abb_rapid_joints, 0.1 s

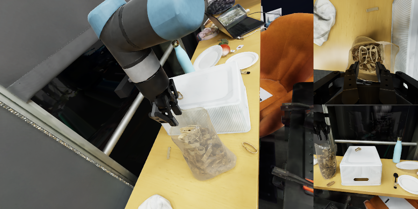R joints -176 -76 90 -102 -90 -10, 566 177 290, -2 1 -100, 24 -97 -1, 33. Camera 303 371 583, 69 -44 -57, -72 -51 -48
MoveAbsJ [-175.7,-76.5,89.6,-102.3,-89.8,-9.6], vmax, fine, tool0;
g_MoveTo 33.2;

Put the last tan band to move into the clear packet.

MoveAbsJ [-178.9,-77.3,85.1,-97.7,-90.0,-12.8], vmax, fine, tool0;
g_MoveTo 73.3;
